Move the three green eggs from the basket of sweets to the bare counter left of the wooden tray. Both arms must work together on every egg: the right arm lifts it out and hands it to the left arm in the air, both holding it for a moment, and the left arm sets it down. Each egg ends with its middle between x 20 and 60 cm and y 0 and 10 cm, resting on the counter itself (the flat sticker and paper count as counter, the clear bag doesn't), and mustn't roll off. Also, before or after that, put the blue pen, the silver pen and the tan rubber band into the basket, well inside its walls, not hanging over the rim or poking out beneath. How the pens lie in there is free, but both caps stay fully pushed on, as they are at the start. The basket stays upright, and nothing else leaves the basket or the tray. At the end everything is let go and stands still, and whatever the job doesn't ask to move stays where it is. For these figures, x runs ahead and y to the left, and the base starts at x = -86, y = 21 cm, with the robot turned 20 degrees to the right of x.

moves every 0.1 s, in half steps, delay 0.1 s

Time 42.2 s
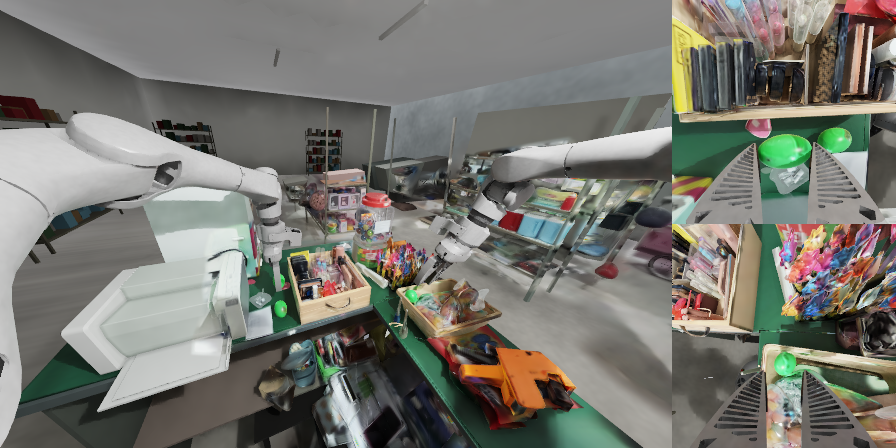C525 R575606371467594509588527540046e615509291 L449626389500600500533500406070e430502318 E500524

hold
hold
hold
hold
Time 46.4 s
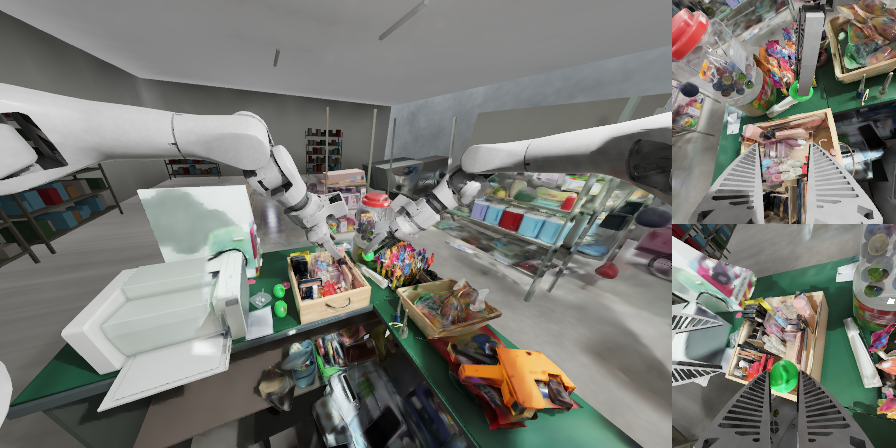C525 R530589388439577519574546550036e607509299 L506582384540577550529541414064e404494300 E500524

R502508498 L587500486511510479500
R504506498 L558500491507506486500
R504504498 L536500494506504492500e499526514
R504502498 L516500499e498518508
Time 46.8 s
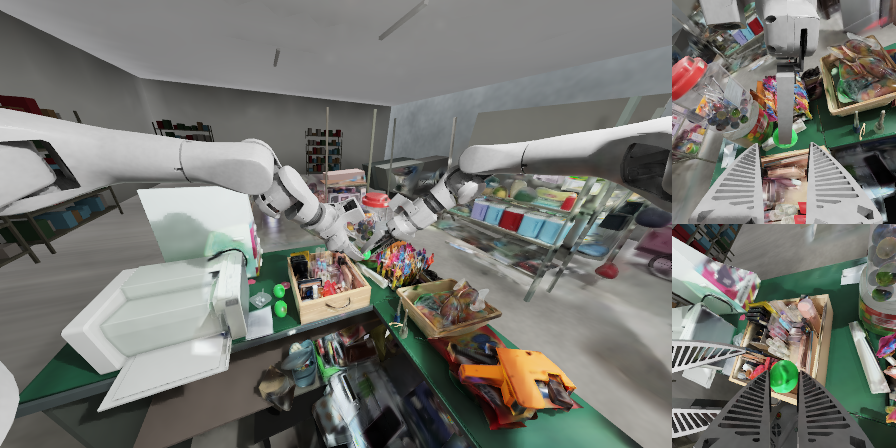C525 R529589388438576519573547550036e607511300 L521581382553566553530544415064e404499303 E500524

R504502500 L500512498
R504502500 L496508502
L496506502
L496504502
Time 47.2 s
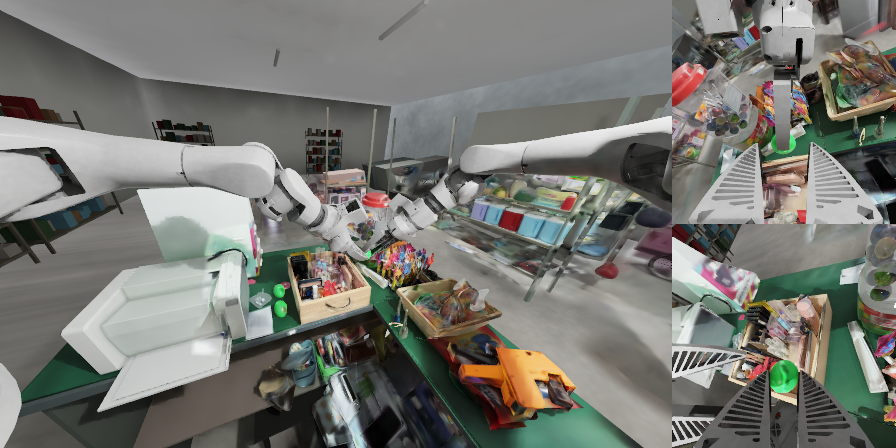C525 R529590388439577519573547550036e607511300 L523581381554565553530544415064e403501304 E500524

L496504502
L498504502
hold
hold
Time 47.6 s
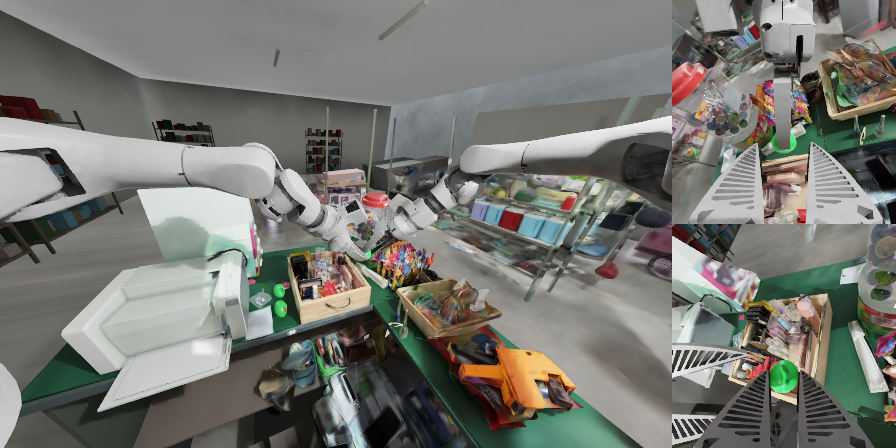C525 R529590388439577519573547550036e607511300 L523581382554566553530544415064e403501304 E500524

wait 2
L502508506
L505514512
L515526519
L521534525
